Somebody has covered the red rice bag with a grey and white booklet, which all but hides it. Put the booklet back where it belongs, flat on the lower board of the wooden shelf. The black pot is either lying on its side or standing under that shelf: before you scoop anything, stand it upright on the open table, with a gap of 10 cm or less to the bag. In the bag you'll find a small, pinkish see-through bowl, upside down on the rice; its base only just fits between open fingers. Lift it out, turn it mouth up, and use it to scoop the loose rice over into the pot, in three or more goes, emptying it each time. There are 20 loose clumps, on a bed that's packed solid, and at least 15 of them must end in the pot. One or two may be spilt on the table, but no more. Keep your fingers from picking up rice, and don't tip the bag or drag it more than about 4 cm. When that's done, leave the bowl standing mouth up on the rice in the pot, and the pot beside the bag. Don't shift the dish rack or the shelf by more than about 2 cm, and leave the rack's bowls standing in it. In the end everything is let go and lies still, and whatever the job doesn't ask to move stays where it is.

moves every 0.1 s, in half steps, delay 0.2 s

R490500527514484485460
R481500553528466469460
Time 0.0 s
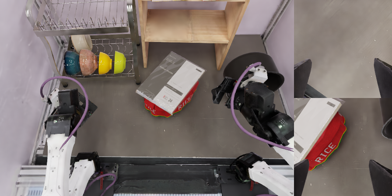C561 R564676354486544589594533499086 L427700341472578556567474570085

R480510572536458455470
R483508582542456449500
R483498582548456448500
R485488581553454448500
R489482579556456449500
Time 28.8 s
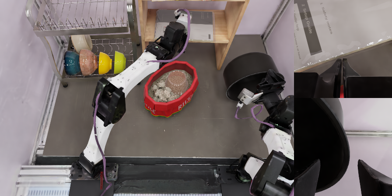C561 R610683378480504598501400504054 L531677423540534585591498458000

R505490527503504498500 L501582443472508512500
R502494522 L505596446469510514500
R500498519 L507598445468512517500
R497500518502502499500 L506590440470512516500
R499500517500500500500 L506580440471512515500
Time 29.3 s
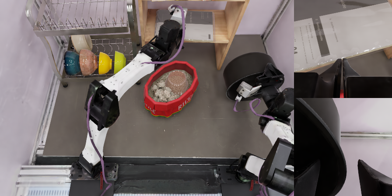C561 R610683384481503598500400504054 L528673421540529587591495460000

R500498516 L506578440471512515500
R500496512 L507578445471512515500
R499498505 L507584449471512515500
L506590452471512517500
L507592454471512517500
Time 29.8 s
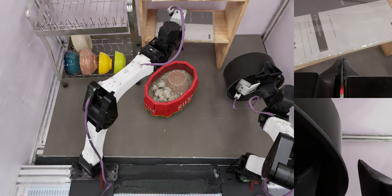C561 R609683386480504598501400504054 L528671419540528587591493460000

L507592454471512517500
L507590454471512517500
L507586456473512518500
L504568463477510516500
L498550473482508513500
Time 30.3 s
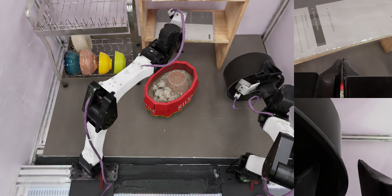C561 R609683386480504598501400504054 L529675417541532586591493459000

L493536483486504511500
L489526490489502509500
L490520494492500507500
L493510500
L497502502
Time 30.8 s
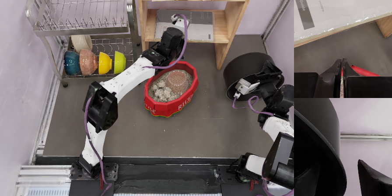C561 R609683386481503598500400503054 L530682412543542580589494455000

L498498504
L500496504
L500496504
L502496503
L502496503
L502496503
L502496503
L502496503
L502496503
L504496502
L504496502
R498502501500500500460 L493486481496500486540
R500502500500500500460 L485478460490502476540
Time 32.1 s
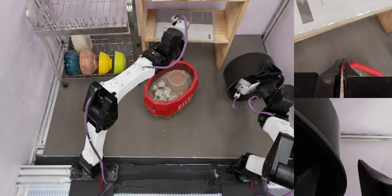C561 R609683386481503598500400503054 L529683412542543580589495455000

R500514500485502502460 L476472440484502465533
R501524502470502504483 L474456429483504459500
R497508499465504504489 L474448432484502454500
R491502493459506506500 L473456435481502453500
R488492484461508505500 L473470435480502454500
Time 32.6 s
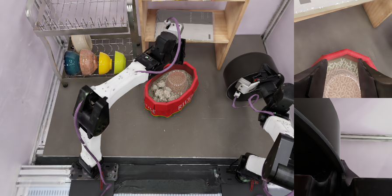C561 R609682388481508598500400508005 L526679402550541576586477455040

R485482479463508504500 L476478435478502455500
R482474478466508502496 L476480435476504456500
R481466476468508498496 L477476437478504455500
R479462476472508496496 L474476441478504455500
R478458474474508495496 L473478442478504455500
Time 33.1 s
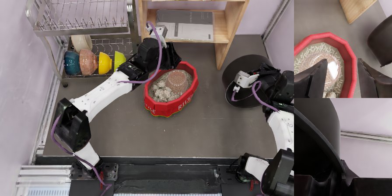C561 R607681387485528595503404528005 L521673391560535572578453458040

R478456474476508495496 L472482445476504456500
R478452474478508494496 L471484447476504456500
R477450477481510495496 L469486451476506456500
R477444481484510496496 L468488454476506456500
R477438488486510496496 L467490457476506456500
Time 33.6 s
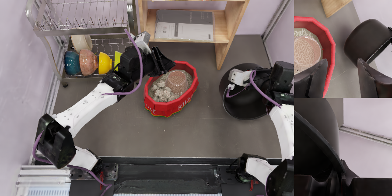C561 R600684381488554583503417555005 L514667379569525567560428465040

R475430494491510496496 L467492457476506456500
R476424498495510496496 L466494458476508456500
R475422501498512497496 L465494460476508456500
R474422504499512498496 L462494464476508456500
R474424506497512499496 L463494466478508455500
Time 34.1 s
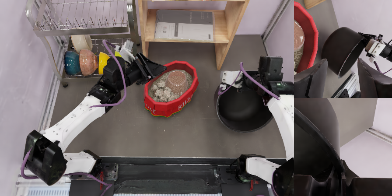C561 R593689375490575565505435576005 L506665371575514564538411474040

R475422508500512500496 L462496467478508455500
R476422510500514500496 L462496467478508455500
R472428507501514502496 L461494465478508455500
R472440503497512502496 L461492465479508457500
R470452497491512505496 L461492465479508457500
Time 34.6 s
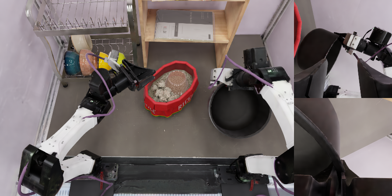C561 R585690373493586550508451587005 L498663366578501562513402485040

R472462491487512505496 L459492466477510458500
R471468487487512505496 L472498477482508469500
R470474481484512505496 L486502488486508480500
R469478479483510507496 L499504494492506491500
R470482476481510507496 L500514500493504497500
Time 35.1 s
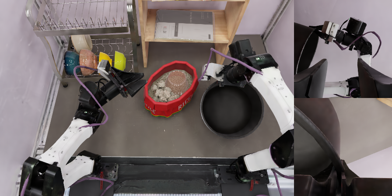C561 R577692372493593536513465593005 L491660360579488561490401494040

R471490475480508509496 L499520503493500500500
R469494472480508509496 L499524505491500501500
R468504470478506511496 L499524505492500502500
R466510467478506513496 L499518505494500501500
R466516467476504514496 L500514504
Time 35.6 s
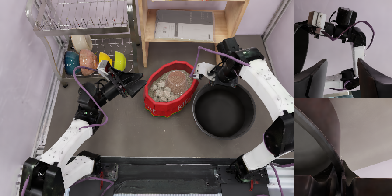C561 R572698372494597524518477596005 L491660359579487559487401495040

R471522466476502514496 L502512503
R476524468476500514496 L502506503
R483524468478500513496
R489520465477500512496
R495516461477500512496
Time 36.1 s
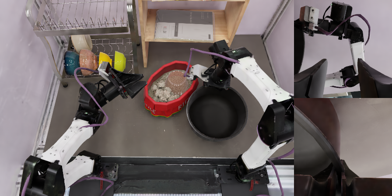C561 R568707373491598516520486597005 L491662360580489560488401498040

R498512457476500510496
R501510458477500509496
R505512462478500506496
R508510463480500505496
R510512462480500502496
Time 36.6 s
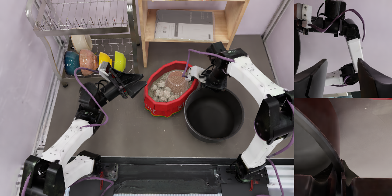C561 R566711373488599511520492598005 L491662360580489560488401498040

R512512461482500501496
R513510460484500500496
R514508461484500500496
R515502466486500499496
R513498471488500500496
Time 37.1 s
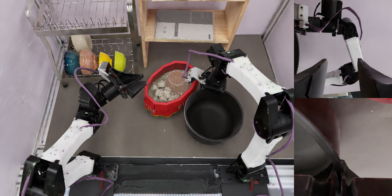C561 R566714371487599507520496598005 L491662360580489560488401498040

R513496471488500500496
R513496471488500500496
R512496474488500500496
R511496475490500499496
R507496477492498498496
R502496480493498500496
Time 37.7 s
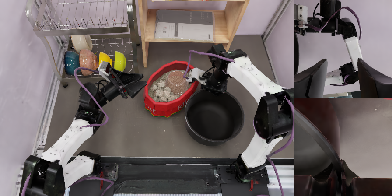C561 R567714370486599505522498598005 L491662360580489560488401498040

R501496483
R501494486
R500494488
R499494491
R499494491
